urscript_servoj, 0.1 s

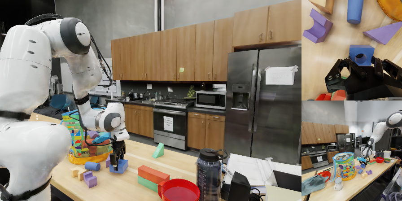R joints 24 16 -11 -142 8 158 79, 467 101 25, 0 0 -100, 96 28 0, 70. Camera -173 -478 490, 86 50 -14, 50 -87 -3
servoj([0.4224, 0.2863, -0.1895, -2.4698, 0.1450, 2.7608, 1.3869])
rq_move(55)

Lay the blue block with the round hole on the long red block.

servoj([0.4478, 0.1140, -0.2394, -2.4869, 0.0446, 2.6070, 1.4517])
rq_move(168)
